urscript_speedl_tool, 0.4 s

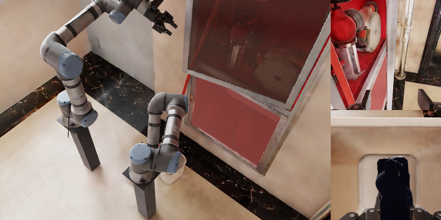R 28 2093 1119, -8 99 9, 76 0 66, 36. L 42 1070 1353, 79 47 -40, -45 0 -89, 66. Camera 2253, 0 79 61, 100 0 0

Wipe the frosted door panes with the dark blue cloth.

speedl(in_tool([-0.007, -0.001, 0.056, 0.00, 0.00, 0.00]), a=5) # right
rq_move(255) # right
speedl(in_tool([0.000, 0.000, 0.000, 0.00, 0.00, 0.00]), a=5) # left
rq_move(63) # left
